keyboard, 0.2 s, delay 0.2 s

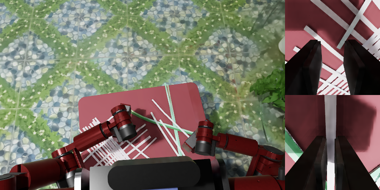R 238 1224 259, 1 100 0, -71 0 -70, 7. L -94 1165 301, 0 100 0, -20 0 -98, 22. Camera 1246, -1 93 38, 100 1 0

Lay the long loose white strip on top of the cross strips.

R> a1 r3 x7 L> x1
